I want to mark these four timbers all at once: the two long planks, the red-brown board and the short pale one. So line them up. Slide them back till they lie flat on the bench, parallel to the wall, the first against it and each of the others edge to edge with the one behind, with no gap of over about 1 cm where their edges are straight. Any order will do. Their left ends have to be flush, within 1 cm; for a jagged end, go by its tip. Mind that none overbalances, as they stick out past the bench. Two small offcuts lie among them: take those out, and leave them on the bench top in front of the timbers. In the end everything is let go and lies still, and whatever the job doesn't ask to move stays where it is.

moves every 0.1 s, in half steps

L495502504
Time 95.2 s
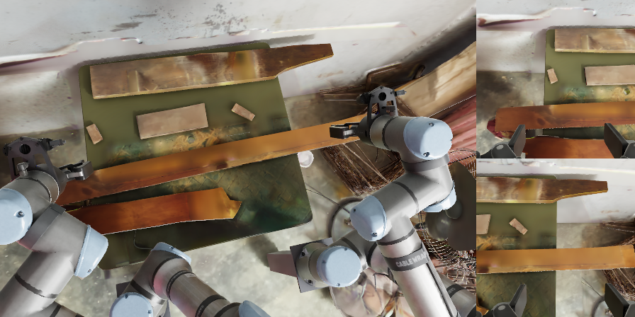C573 R594709335490590543598500521088 L414704299489587547598501522088

L484512515498498497500
L464526532492496493500
L443548554489492489500
L424570578483490485500
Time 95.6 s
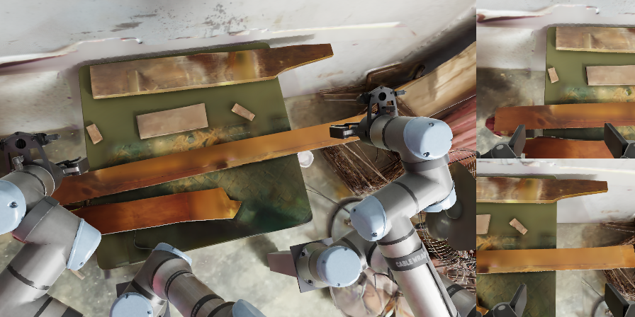C573 R594709335490590543598500521088 L411707302491589545597499523088

L408598603478486481500
L401630627474484479500
L401664647469482479500
L407698662467480480500
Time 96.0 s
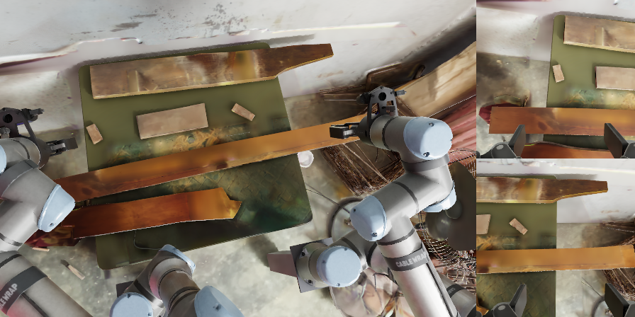C573 R594709335490590543598500521088 L401718314495593537596494529088

L433662627473486485500
L445686633470484488500
L459708634470484490500
L473668606477488493500
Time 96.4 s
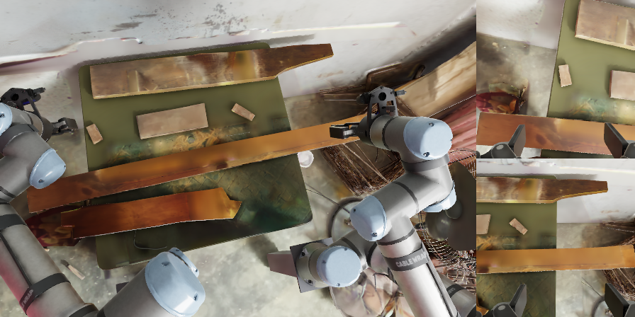C573 R594709335490590543598500521088 L391743333500597523592491537088

L482696612474488495500
L496714609472486496500
L507738611470486498500
L510690585476490498500
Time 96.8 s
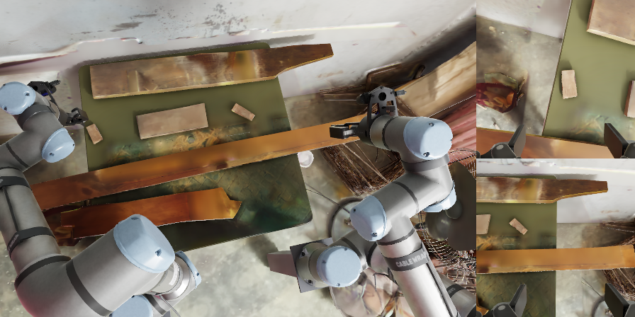C573 R594709335490590543598500521088 L390768346501599511590494543088

L517690575477490500500
L523676563481492502500
L523662553484492502500
L522630541487494503500
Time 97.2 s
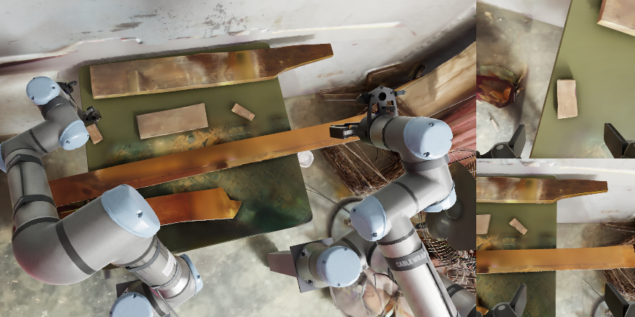C573 R594709335490590543598500521088 L393790354501600503588498547088

L515588526491496502500
L509552515496498501500
L504526509
L502512506
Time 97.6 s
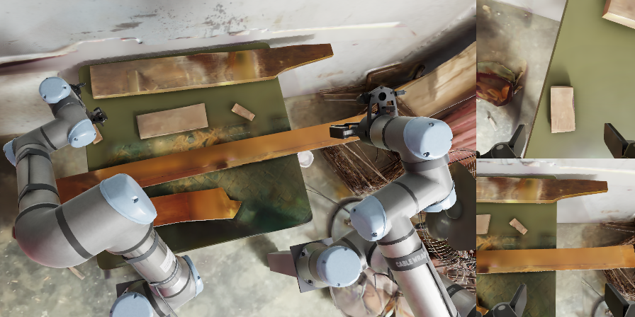C573 R594709335490590543598500521088 L394798356500600500588500548088

L501506504
L500502503
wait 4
R496502505
R483510521498494497500
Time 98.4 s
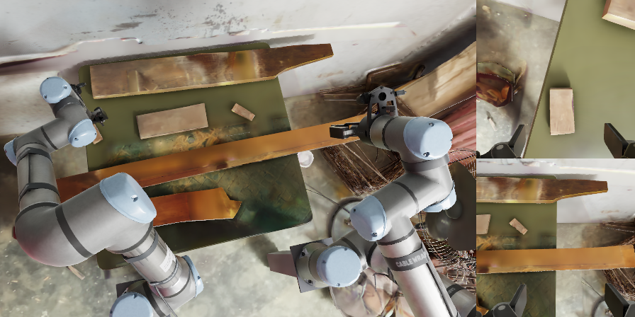C573 R594709335490590543598500521088 L394798357500600500588500548088

R461522545494486492500
R435540573489478489500
R405562600486468485500
R381590624481460482500
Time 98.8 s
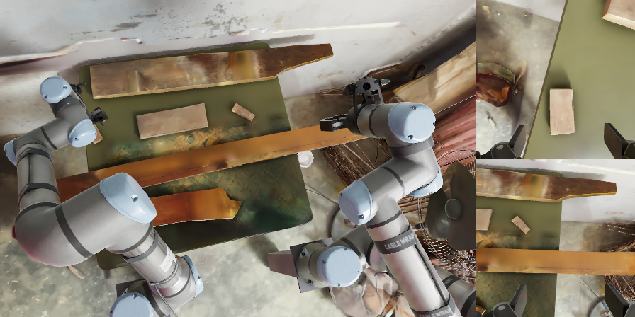C573 R587713342491592539596497529088 L394798357500600500588500548088

R360620643477454480500
R346652654476448478500
R377626619479458483500
R370650620479454483500
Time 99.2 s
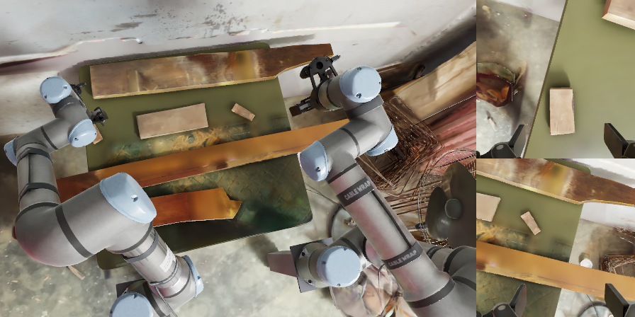C573 R572726358492595529589493546088 L394799357500600500588500548088

R366678618477452483500
R392646593482462486500
R382678593479458486500
R381702588477454487500
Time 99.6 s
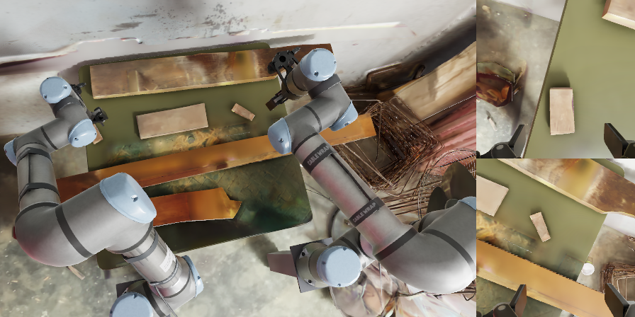C573 R558745370495598520579492561088 L394799357500600500588500548088

R406666567483464491500
R403690564480460490500
R407702556480460490500
R409716549480458490500
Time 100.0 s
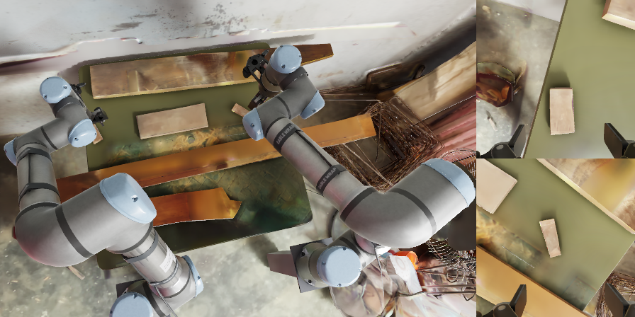C573 R545770380497600509565495576088 L394798357500600500588500548088

R416714539480460490500
R431690528482466493500
R449646516486474495500
R467596510490484497500
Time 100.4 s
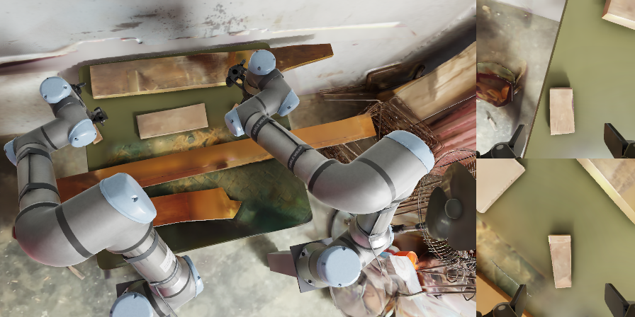C573 R536793384499600502553499585088 L394798357500600500588500548088

R481556505496490498500
R490530503
R494514502
R496508501
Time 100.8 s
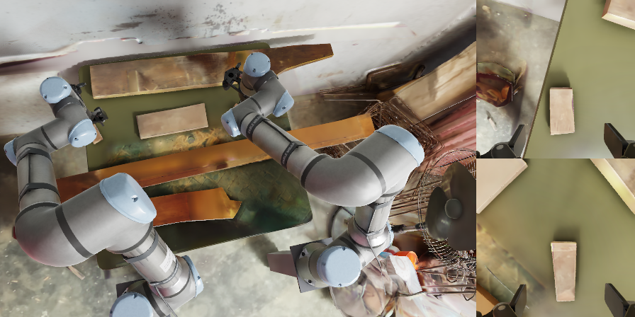C573 R534798384500600500551500586088 L394798357500600500588500548088

R498504501
hold
hold
hold
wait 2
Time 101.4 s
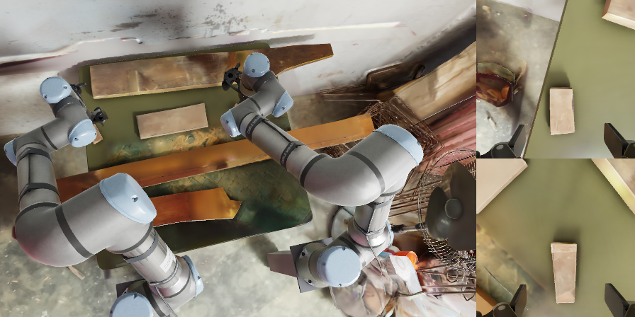C573 R534799385500600500550500586088 L394798357500600500588500548088

R500510500500500500471 L498512501500500500471
R498522501500502500471 L497524502500500500471
R500534503500502500471 L496536505500500500471
R501542502 L496544505
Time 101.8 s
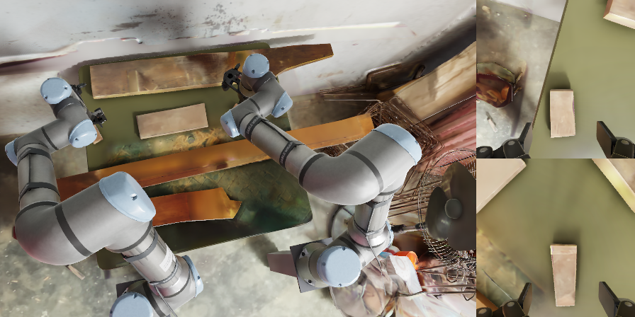C573 R534800385500600501551500586070 L394800357500600501588500548068

R501546502499502498481 L497548502499500498484
R501546502 L498550501
R501544502 L498546501
R503538500 L500542500
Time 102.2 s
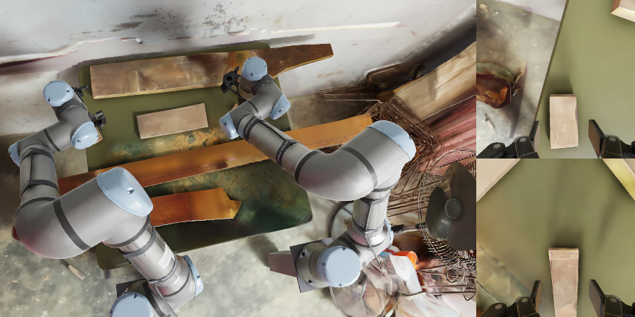C573 R534806385500600500551500586058 L393806357500600500588500548059

R502528499 L500530500
R502518499 L500522500
R502512499498500501460 L500514500500500500460
R502506499498500501460 L502508499500500500460
